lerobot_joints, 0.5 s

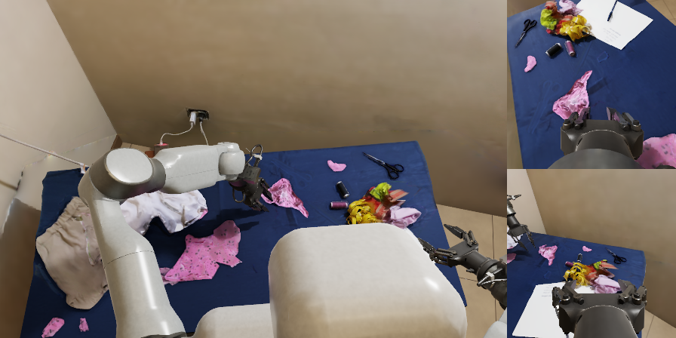R joints 83 -75 -86 116 4 -30 -79, 294 -444 187, 75 33 -58, 37 -93 -4, 89. L joints 147 73 -73 -78 -50 0 35, 459 -13 59, -11 -43 -89, -91 41 -9, 38. Camera -8 54 1264, 44 -2 -90, -7 -100 -1
{"right_j1.pos": 83.2, "right_j2.pos": -74.7, "right_j3.pos": -86.5, "right_j4.pos": 115.9, "right_j5.pos": 4.3, "right_j6.pos": -30.2, "right_j7.pos": -78.9, "right_grip.pos": 100, "left_j1.pos": 146.7, "left_j2.pos": 72.8, "left_j3.pos": -73.1, "left_j4.pos": -77.8, "left_j5.pos": -49.7, "left_j6.pos": 0.4, "left_j7.pos": 35.0, "left_grip.pos": 42}

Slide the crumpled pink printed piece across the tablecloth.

{"right_j1.pos": 83.2, "right_j2.pos": -74.7, "right_j3.pos": -86.5, "right_j4.pos": 115.9, "right_j5.pos": 4.3, "right_j6.pos": -30.2, "right_j7.pos": -78.9, "right_grip.pos": 100, "left_j1.pos": 149.8, "left_j2.pos": 76.6, "left_j3.pos": -75.2, "left_j4.pos": -71.2, "left_j5.pos": -48.5, "left_j6.pos": -1.2, "left_j7.pos": 37.7, "left_grip.pos": 42}
